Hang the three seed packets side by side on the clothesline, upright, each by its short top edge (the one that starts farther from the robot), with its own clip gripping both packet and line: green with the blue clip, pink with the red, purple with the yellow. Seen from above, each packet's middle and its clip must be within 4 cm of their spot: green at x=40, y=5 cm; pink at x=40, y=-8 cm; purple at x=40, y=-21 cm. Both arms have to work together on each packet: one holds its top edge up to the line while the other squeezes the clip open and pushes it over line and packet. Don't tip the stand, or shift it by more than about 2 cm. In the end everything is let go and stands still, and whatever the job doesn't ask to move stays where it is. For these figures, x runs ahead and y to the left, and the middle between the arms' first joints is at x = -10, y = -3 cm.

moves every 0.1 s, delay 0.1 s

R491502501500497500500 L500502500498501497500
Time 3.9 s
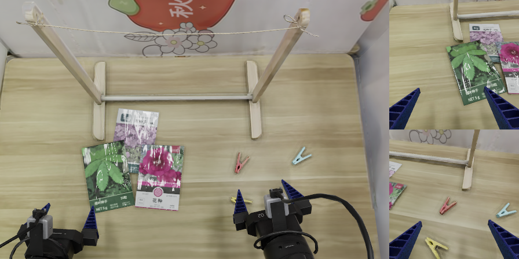C578 R544713265485559579598498520104e566648149 L432716255507561579600499492104e423649140

R482503502501493501500 L500503501496502493500
R462507505502486501482 L499506505492503489489
R446510507503481501482 L499509508489504486489
R436511508503479502469 L500509513490503488481
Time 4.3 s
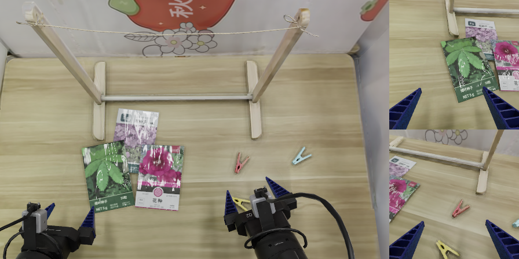C578 R530715266470557577593498537088e571652155 L433718256521568570598481490094e413651146

R435513507503478502477 L502511515490501491486
R435513507503479502466 L505512517492498494479
R436514506503480502476 L505512518494496496485
R434514506502480502466 L507512516496494498479
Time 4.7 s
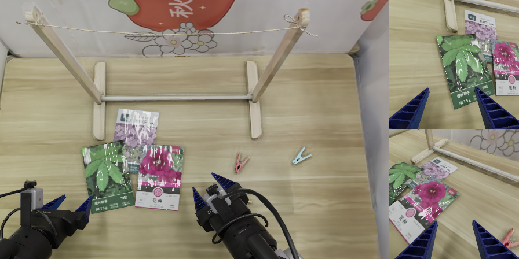C578 R503720269447552566577499563045e575662171 L435724262527574562595470495068e406657156

R435515506502481502477 L506512515498492501485
R437516505502483502467 L507512511499491503479
R439517504502484502477 L506512509500490504486
R450517503501488501490 L505510505501490504493
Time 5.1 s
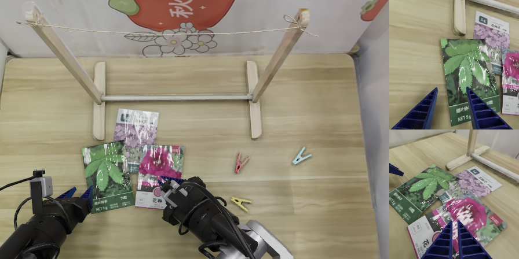C578 R477727271430549552559499581000e572670189 L436729268514576564596474509042e416665160

R460516503501491501500 L504509502501491504500
R475513501500495501500 L503507500501494503500e505501499
R487511502 L502504499501497502500e491498500
R495506500 L502501500
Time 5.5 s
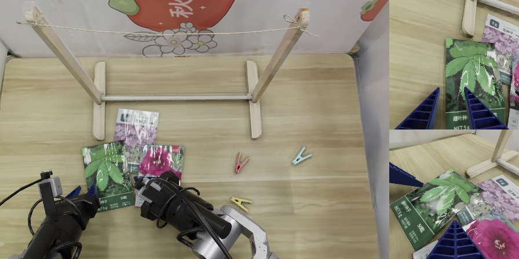C578 R465732272425548546553500585000e567674200 L436731268504575566596479518041e424667159

R498501500 L502500501
hold
hold
R499504501500499501500 L500504501500499500500
R499508502 L500508501500498500500
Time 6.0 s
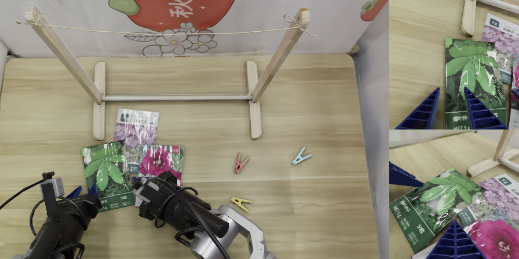C578 R464733272425547546552500585000e566674201 L436732268503575566596480518041e423667160

R501510502 L501508500
R500508500 L501506500e486499504
R500505500 L501505500e482498505
R500504499 L501504501
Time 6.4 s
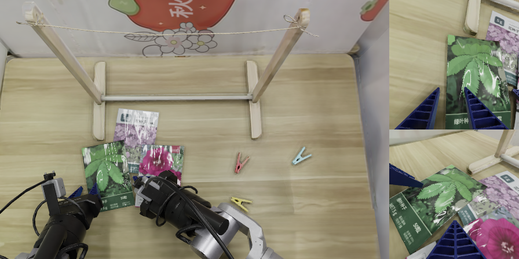C578 R465736273425547546552500585000e566674203 L437735268503575566596480519041e422667160

hold
hold
hold
hold
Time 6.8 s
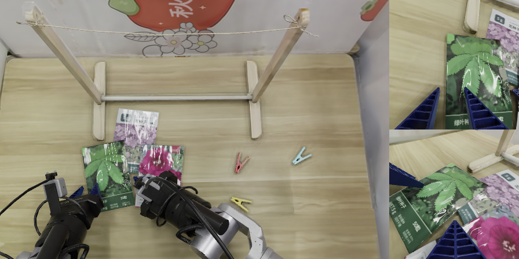C578 R465737272425547546552500586000e566674203 L437735268503575566596480519041e420667161

R499501500
R499502500 L500502500
L500502500
R500502500 L500502500e491499503
Le491499502
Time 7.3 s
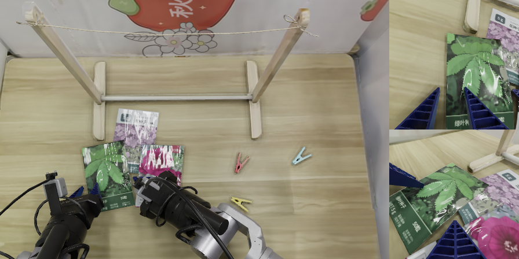C578 R465737273424547546552500586000e565674203 L437736268503575566596479519041e420667161

hold
hold
hold
R501502500
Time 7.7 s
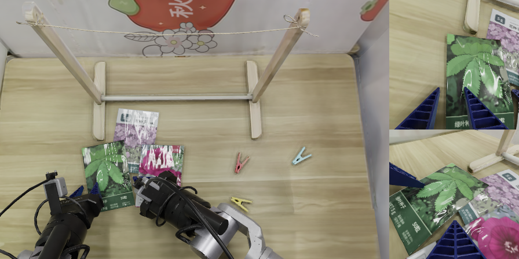C578 R465737273424547546552500586000e565674203 L437736269503575566596480519041e418667162

R501503500
R501503500
R501503500
R501503499
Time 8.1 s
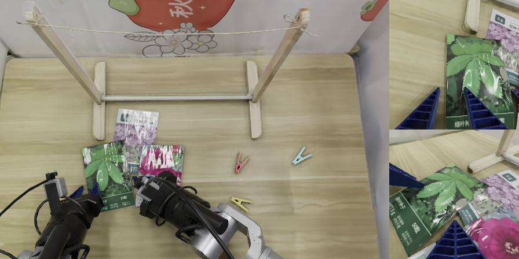C578 R464737273424547546552500586000e565674204 L437736269503575566596480519041e418667162

R502503499
R502503499
R502503499
R502503499
R502503499
R502503499
R502503499
R500502499
R499502499 L501500499
R496502498 L503500500
R495502498 L504500500
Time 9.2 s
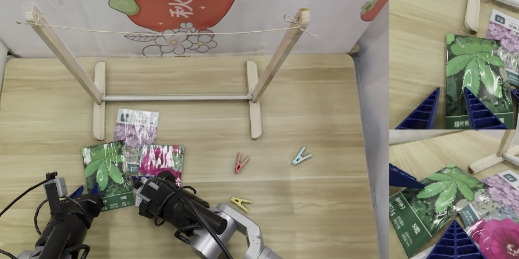C578 R463737273424547546552500586000e564674204 L437736269503575566596480519041e418667162

R495502497 L504500500e494500503
R496502498 L503500500e493500503
R497502498 L503500500
R498502497 L503500500
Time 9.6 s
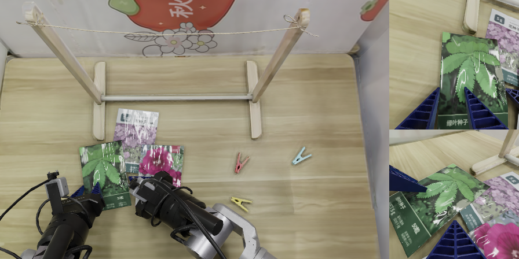C578 R462737273425547546552500585000e563675203 L437736269502575566596480519041e417667163

R499502497 L503500500
R499502497 L504500500
R499502497 L504500500
R499502497 L504500500
R499502497 L504500500
R499502497 L504500499
R499502497 L505498500
R499502497 L506496501
R499502497 L506495502500500498500
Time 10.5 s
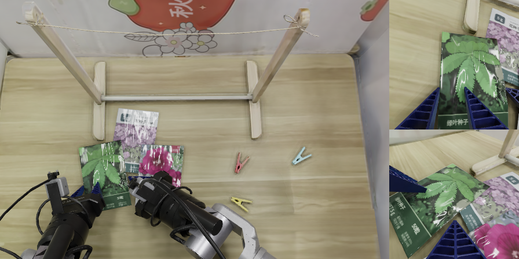C578 R462737273425547546552499585000e562675203 L437736268502575566596481520041e416667163

R499502497 L507493503501500497500
R499502497 L507491503503501491500
R499502497 L506489503504501486500e473489499
R499502497 L504489503505501480500
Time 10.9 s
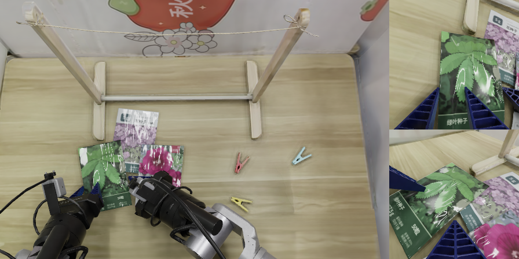C578 R462737273425547546552499585000e562675203 L437734268509574567594471520042e410664163

R499502496 L504490502506501475500
R499502496 L502491501506500473500
R499502496 L502491501506500474500
R498502496 L503490501505501479500
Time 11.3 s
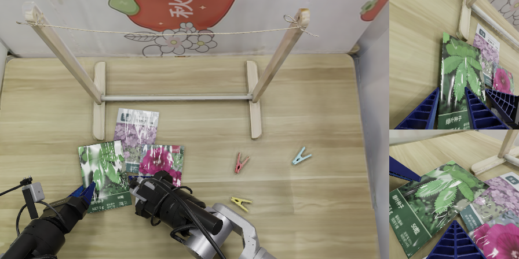C578 R462737273425547546552499585000e562675203 L437731269534560573576437516042e393654166

R498502496 L504488500504501483500
R500502497 L501487499502501490500
R501502498 L504485500501501495500
R500502498 L507481502502501495500
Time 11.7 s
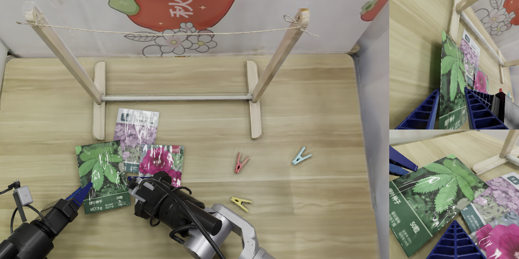C578 R461737273424547546552500585000e562675203 L439726269544550574564424513041e381645174

R500502498 L507480502502500495500
R501502498 L508481501501500494500
R501502498 L508480501502500491500
R500502498 L508481502503501489500
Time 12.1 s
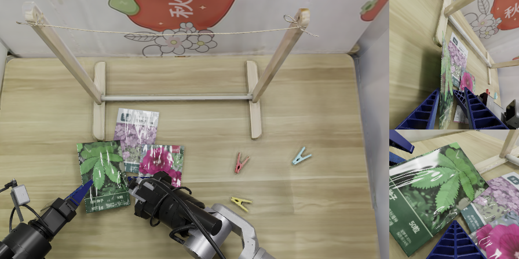C578 R461737273424547546552500585000e562675203 L441718269549543576555418512041e378642177

R500502498 L509484502503501487500
R501502498 L510486502503501487500
R501502498 L511488501503501487500
R500502498 L510489502502501490500
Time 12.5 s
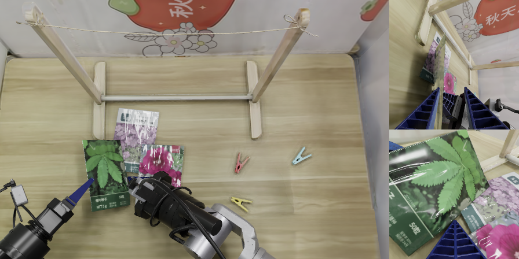C578 R461737273424547546552500585000e562675203 L445711270556530577538408508041e376640183

R500502498 L510492502502501493500
R501502498 L505500502502500497500
R501502498 L501510500500500501500
R500502498 L496517499498500508495
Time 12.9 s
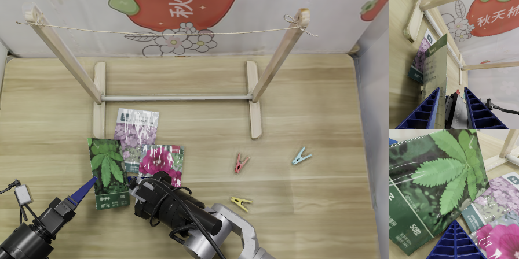C578 R461737273424547546552500585000e562675203 L447712271558526577533406507041e376642184

R500502498 L495521499498501514495
R501502498 L493521499497500516477
R501502498 L492521499497500516479
R500502498 L493513499498500509473
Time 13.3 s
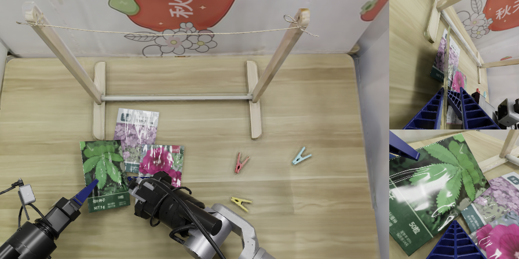C578 R461737273424547546552500585000e562675203 L444722270551542575554417510018e378644181

R500502498 L494508499499499503482
R501502498 L497504500500500501495
R501502498
R500502498
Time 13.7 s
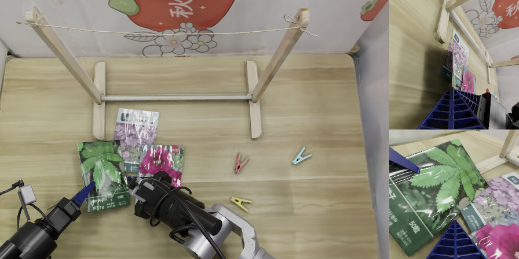C578 R461737273424547546552500585000e562675203 L443724270549544575556418512003e379645179

R500502498
R501502498
R501502498
R500502498
R500502498
R505496497495501500500 L500493499504500499498
R509490497491502501500 L500486499507500498498
R526478501483507502514 L501474500514501496498
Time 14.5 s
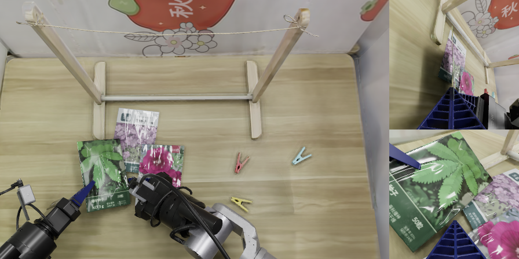C578 R463737271425550543553506585000e565674203 L443721270550539577555417507003e379645179

R540468504475511503506 L501463502520503494498
R553469508475513502506 L502462505520504494498
R559474511478513500500 L504464509518504495498
R563482511479512497509 L505466512517504495498
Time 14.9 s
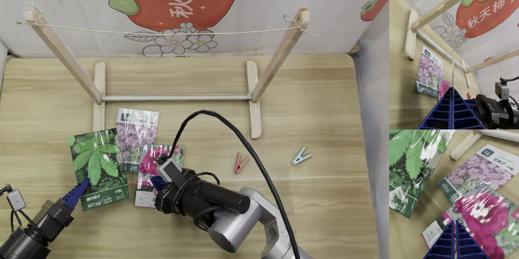C578 R484727271431565533566537565008e577669204 L444705272556512582548414479003e379645181

R563485513481512496507 L506469513516504495498
R564488514483513496510 L506470515514504496498
R564491514483513495507 L506471515513504496498
R565494514483513494511 L506470516513505496498
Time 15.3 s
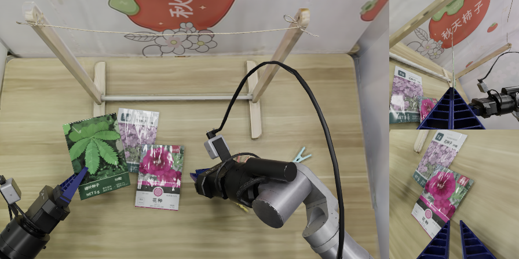C578 R511724274441577523579548538020e589661208 L447692278562491578540418459003e379647186

R566496516484514493508 L507471517513505497498
R566500515484516493511 L507470519513506497498
R565501515484517493507 L507469519513506496498
R565503514483518492510 L507467521513506496498
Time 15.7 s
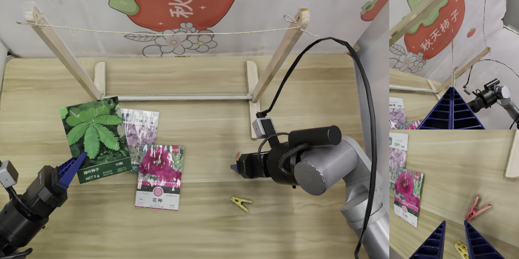C578 R538724279454588513589546507034e595654215 L449680285567474569532426441003e381650195

R565503515483519491508 L507466522512507496498
R564506515481523490511 L507462525513508496498
R564508515480527489508 L507460526514509495498
R554510512480529489500 L507458527513509495498
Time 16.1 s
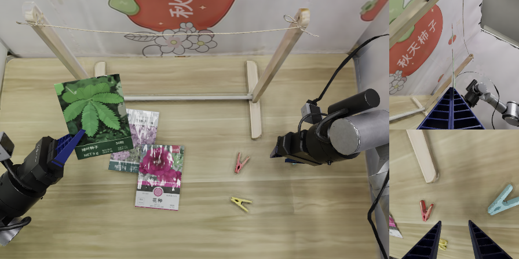C578 R565727283469595499590528466047e595649226 L453665294573458554519437425003e384652208

R545511510481531489500 L507457528513510495498
R526510508484527492500 L505462524511509496498
R514508506488522494500 L504469520508506497498
R505505504492515496500 L502481512505504497498
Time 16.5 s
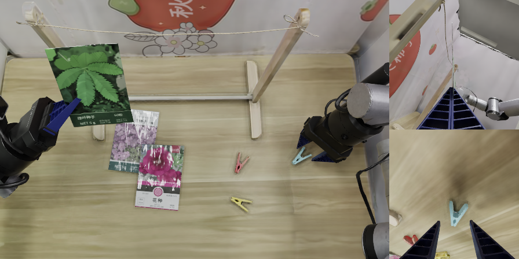C578 R579732286479597485570504429048e590646237 L455649304576447538506448415003e389651222

R501503503496509497500 L502487507503503498498
R499501503499504499500 L501495504
R499500502 L500498501
R499499502
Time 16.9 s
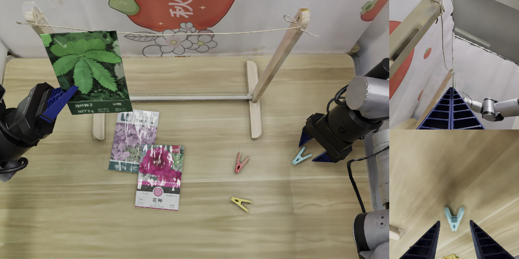C578 R580733286480596483564499424048e588646241 L455646306576445535503450414003e391651227

R498499503
R499499503
R499500502
R499500502
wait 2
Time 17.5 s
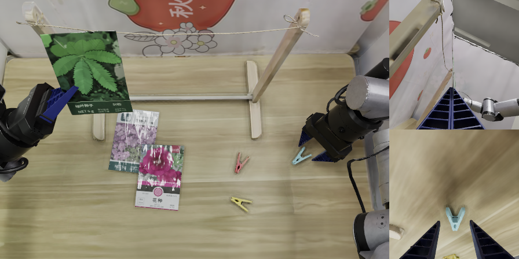C578 R579732286480597483565500424048e588646241 L455646306576444535503450414003e391651227

hold
R504501502500502500500
R508502504500504500500
R506505503500503500500
R501509501
R500509500499500500492
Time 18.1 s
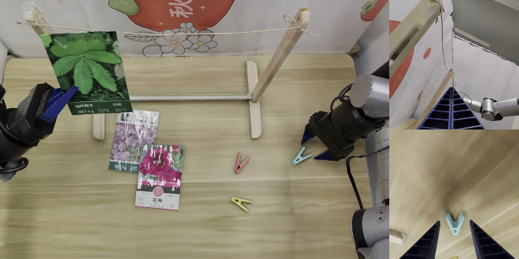C578 R581735287479597484562501421048e586645243 L455646306576444535503450414003e391651227

R501507500499500500492
R501504500500500500463
R500502499500500499467
R500501499500500499480
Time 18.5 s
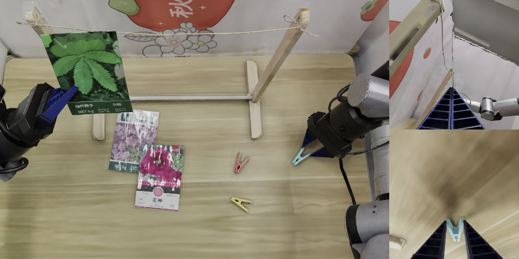C578 R581736288479597484562500421013e585646244 L455646306576444535503450414003e391651227

R501501498500500500495
R502501498
R502501498
R502501498
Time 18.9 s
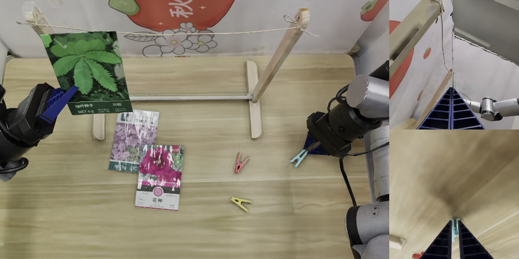C578 R581736288479597484562501421012e585646244 L455646306576444535503450414003e391651227

R502501498
R502501498
R501501499
R501493500501498500490
R501485501503497501490
R498466507509493504504 L500501500
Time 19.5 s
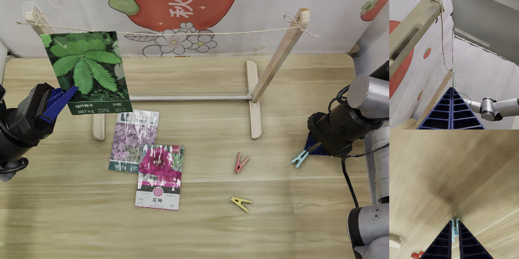C578 R581734288479597485563502423012e588645240 L455646306576444535503450414003e391651227

R496452510513490506500 L500502501
R493441512516488506500 L500502501
R489437513516487506500 L500502501
R486437513517487506500e524477483 L500503501
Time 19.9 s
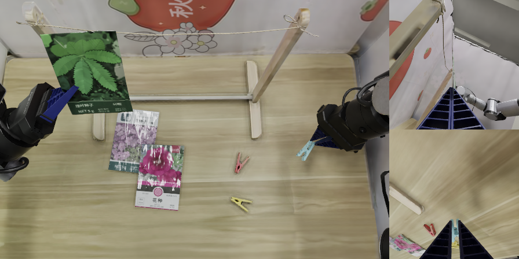C578 R578711292471596501573523436012e598641232 L455647306576444535503450414003e392651227

R484438513517487507500e521475485 L500503501
R481439512516486506500 L499503501
R477440514517487506490 L499502501
R474441514517487506504 L500502501
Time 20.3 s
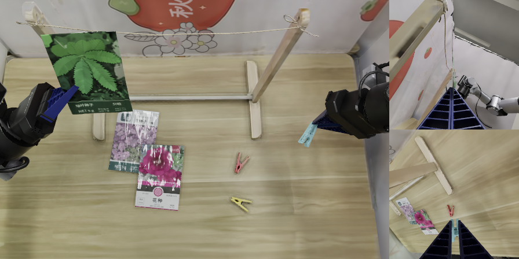C578 R570686298460590518580544459012e605633227 L454648307576444535503450414003e393652228

R471442514516487506500 L500502501e505506499
R467442514516487506500e505482505 L500503501e506506499
R465443514517487506490e504482506 L497502502
R464447513516488505490 L498503501
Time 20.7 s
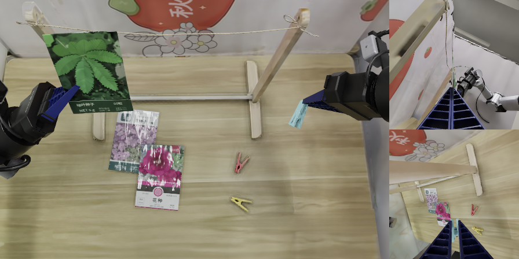C578 R557663303448580529580558486012e606628229 L455648307576444534502450414003e394653228

R460447514516488506504 L499502501
R456448514516487506500 L500502501
R455450513516487506500 L500502501
R452453513516487506500 L500502501
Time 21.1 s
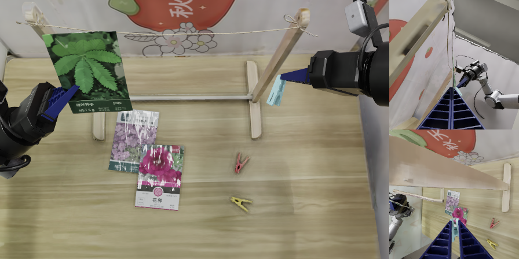C578 R540642309436568535575564513012e602625237 L454649307576444535502450414003e395653228

R450456513515487505500 L500501501
R448458512515487505490 L500501501
R448459512515488506504 L500502500
R446462512514488506500 L500502500
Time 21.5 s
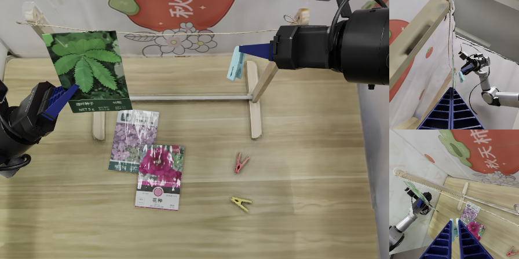C578 R519625315424554536565564540012e594624248 L454650308576444535503450414003e396654229

R445464512514487505500 L500502500
R442468512515487505490 L500502501
R441470512515487506490
R439476512514486506504
